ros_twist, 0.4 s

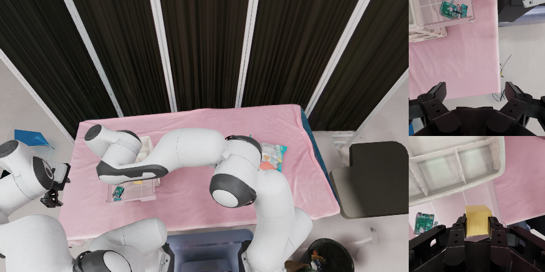R 284 288 240, -4 -21 -98, -12 -97 21, 27. L 194 541 307, 0 -2 -100, -100 2 0, 85. Camera -184 -11 1223, 57 0 -83, -2 -100 -2

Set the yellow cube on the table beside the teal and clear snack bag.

right_twist: {linear: {x: 0.004, y: -0.045, z: 0.016}, angular: {x: 0.00, y: 0.00, z: 0.00}}
right_gripper: {position: 0.000}
left_twist: {linear: {x: 0.000, y: 0.000, z: 0.000}, angular: {x: 0.00, y: 0.00, z: 0.00}}
left_gripper: {position: 0.085}
